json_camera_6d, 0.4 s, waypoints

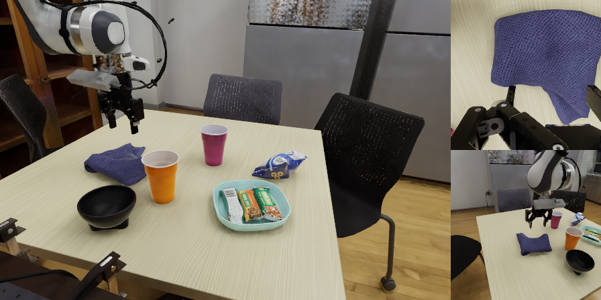R -296 -59 801, -4 89 45, -90 -22 36, 78. Camera 435, 4 -90 -43
{"arm": {"position": [-0.296, -0.059, 0.801], "rotation": [-0.425, 0.397, -0.813, -0.904, -0.224, 0.363], "gripper": 0.078}}

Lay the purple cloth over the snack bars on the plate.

{"arm": {"position": [-0.315, -0.061, 0.814], "rotation": [-0.486, 0.364, -0.795, -0.873, -0.243, 0.422], "gripper": 0.078}}
